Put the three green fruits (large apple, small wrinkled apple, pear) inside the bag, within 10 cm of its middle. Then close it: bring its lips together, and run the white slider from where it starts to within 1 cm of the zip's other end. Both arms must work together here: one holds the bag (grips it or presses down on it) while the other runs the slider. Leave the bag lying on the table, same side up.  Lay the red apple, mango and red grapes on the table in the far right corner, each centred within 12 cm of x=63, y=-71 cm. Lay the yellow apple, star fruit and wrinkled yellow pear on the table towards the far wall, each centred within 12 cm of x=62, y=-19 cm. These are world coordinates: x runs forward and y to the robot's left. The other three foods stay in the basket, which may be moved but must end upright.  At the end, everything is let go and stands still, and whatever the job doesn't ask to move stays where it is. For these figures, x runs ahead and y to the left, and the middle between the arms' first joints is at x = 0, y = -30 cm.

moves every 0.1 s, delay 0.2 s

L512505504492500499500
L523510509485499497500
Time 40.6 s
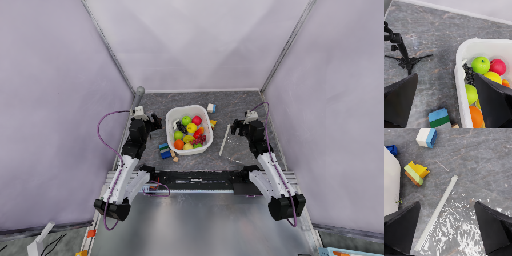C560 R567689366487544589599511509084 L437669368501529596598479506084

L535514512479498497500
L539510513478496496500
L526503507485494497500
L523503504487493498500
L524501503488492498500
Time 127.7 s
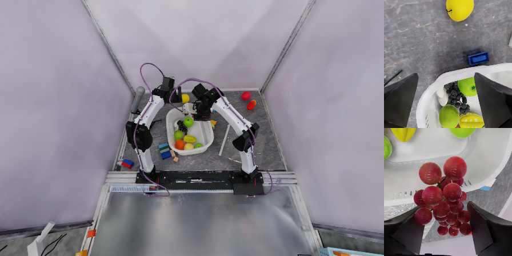C560 R513681379474594520491477597061 L465685415508574567599489500084

R518477516505515507490 L512509459486491498500
R522483518505516506490 L511512458485490499500
R522484520505517506490 L510513459485488499500
R524485522505518507490 L512513457484488499500
R528487527505520507490 L516517454483488500500
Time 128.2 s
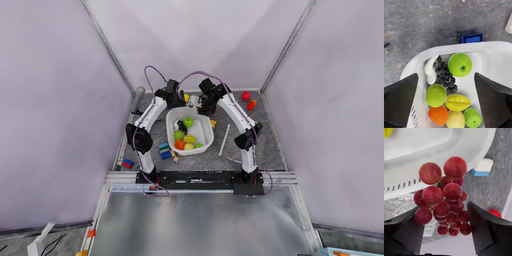C560 R520678385475593527508475596061 L470686403505582557598486511084

R530490531505521507490 L515520453482488501500
R526492530505520506490 L513522457482488502500
R524498530505519505490 L512523455482487502500
R523505531503519504490 L512525453481487503500
R524512533502519504490 L513528450480487503500
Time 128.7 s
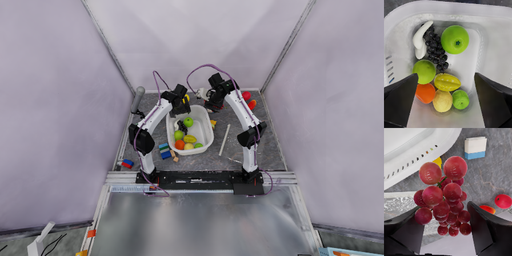C560 R532677394478592533530474592061 L478690389502590543596486524084

R517511526502515503490 L508526459483490504500
R518513527502515503490 L507526456482490503500
R519515527502516503490 L506524453482489503500
R524522530501518502490 L509524446481489502500
R519521526500515502490 L507519453484492502500
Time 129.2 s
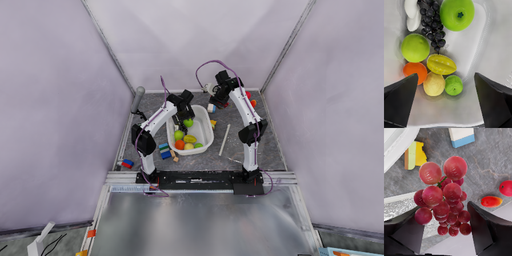C560 R542680402483591537547475585061 L483694377499595531593489536084

R522524527500516501490 L505514452485491502500
R522524527500516502490 L503510451486490501500
R526526530501518502490 L503510443485489501500
R521520525502515502490 L501507452488491501500
R524520527502516502490 L499510457489492502500
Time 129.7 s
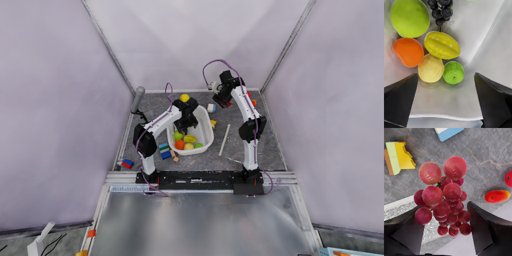C560 R550688409488592537561477576061 L488701364497598517589494546084

R523520527503517502490 L496515462489491502500
R527524530503518502490 L495521460488491503500
R521519526503515502490 L497517468490493503500
R524517528504516502490 L499517476493495502500
R524515530505517502490 L498519482495496501500
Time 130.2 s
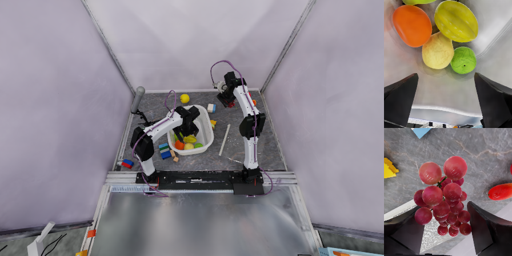C560 R560698416494593536573480565061 L488705350496600506585500553084

R527516533506519503490 L495525482495497502500
R522514527505515502490 L495519484495498502500
R525518525505516502490 L497510488497498501500
R526518525505517502490 L499503491
R529519530507519502490 L497502490497499501500
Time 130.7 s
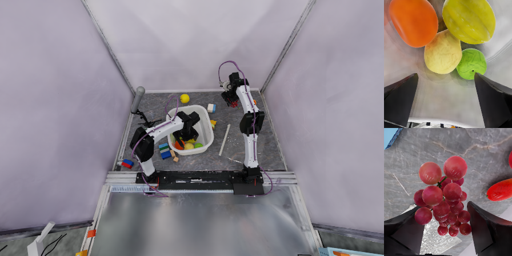C560 R569706424499593536584481551061 L488712347495600503583502556084

R523515526506515502490 L496502488496500502500
R526518525506516502490 L495502488496500503500
R527518525506516502490 L495502489496500503500
R529519528508518502490 L495501491497500503500
R533523530509519502490 L494501493497500502500
